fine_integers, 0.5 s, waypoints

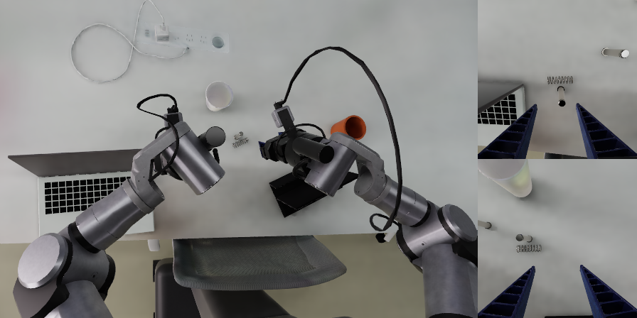R 445 -105 92, 40 16 -90, 40 -92 1, 65. L 378 155 90, 11 2 -99, 14 -99 0, 56. Camera 292 202 912, 11 -25 -96, -3 -97 25
44501,-10512,9193,-29272,-6158,-6650,6492,37763,15481,8985,-31190,-2203,-1801,5634

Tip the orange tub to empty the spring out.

44917,-16171,10137,-28537,-5919,-8730,6737,36434,15750,9583,-31199,-1948,-2584,5680
